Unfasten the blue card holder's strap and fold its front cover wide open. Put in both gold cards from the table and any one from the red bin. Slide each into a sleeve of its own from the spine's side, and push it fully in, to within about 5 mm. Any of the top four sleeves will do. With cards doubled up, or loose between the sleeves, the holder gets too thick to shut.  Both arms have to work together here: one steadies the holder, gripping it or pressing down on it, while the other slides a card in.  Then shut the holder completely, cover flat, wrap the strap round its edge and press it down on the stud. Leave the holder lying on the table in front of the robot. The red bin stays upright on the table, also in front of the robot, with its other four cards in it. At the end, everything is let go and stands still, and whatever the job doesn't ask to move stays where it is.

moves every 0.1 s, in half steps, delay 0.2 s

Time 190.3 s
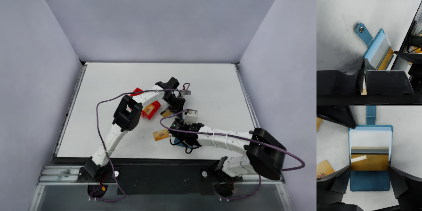C559 R538708330517575564597498477084 L538712353570565468542428445000

R509496525505500498490 L489520500500498511500
R508496527505500498490 L489518500500498511500
R509496525506500496490 L489518500500498511500
R507496520505500498490 L489518500500498511500
R504496515 L489518500500498511500
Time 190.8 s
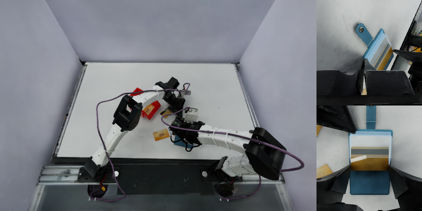C559 R539708333517575564597498477084 L538712353570565468542428445000

R504496515 L489518500500498511500
R505496513 L489518500500498511500
R505496513 L489518500500498511500
R504496511 L489518500500498511500
R503496508 L489518500500498511500
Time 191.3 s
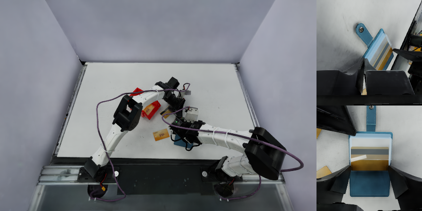C559 R539708334517575564597498477084 L538712353570565468542428445000

R502496505 L489518500500498511500
R502496505 L489518500500498511500
R502496505 L489518500500498511500
R502496505 L489518500500498511500
R501496503 L489518500500498511500
R501496503 L489518500500498511500
R501496503 L489518500500498511500
R501496503 L489518500500498511500
R501496503 L489518500500498511500
R501496503 L489518500500498511500
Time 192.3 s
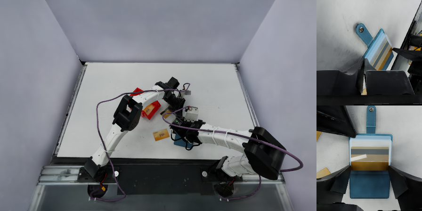C559 R539708335517574565597498477084 L538712353570565468542428445000

L490518498500498511500
L489518500500498511500
L489518500500498511500
L489518500500498511500
L489518500500498511500
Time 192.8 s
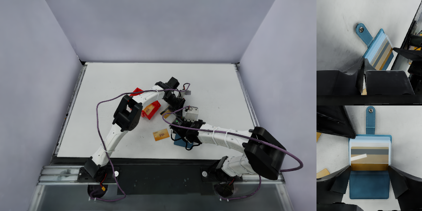C559 R539708335517574565597497477084 L538712353570565468542428445000

L489518500500498511500
L489518500500498511500
R499500502505500498490 L489518500500498511500
R501502503510500498490 L489518500500498511500
R502502505510502498490 L489518500500498511500
R503504508508500497490 L489518500500498511500
R503504508 L489518500500498511500
R503506508 L489518500500498511500
